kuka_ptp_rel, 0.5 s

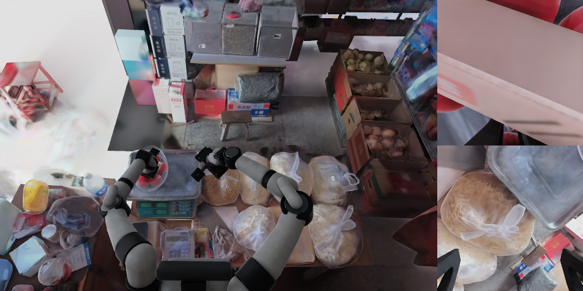R joints -96 37 -84 -93 6 -3 -59, 468 -21 329, 18 18 -97, 62 74 25, 89. L joints -56 31 -52 -59 56 66 1, 541 295 132, 21 14 -97, -30 -93 -20, 12. Camera -122 -46 1345, 57 -1 -82, 1 -100 2

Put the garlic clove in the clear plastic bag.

R: GRIP(90.0)
L: PTP_REL {A1 -1.89, A2 1.98, A3 -0.05, A4 -3.84, A5 5.84, A6 3.12, A7 4.43}
L: GRIP(8.6)
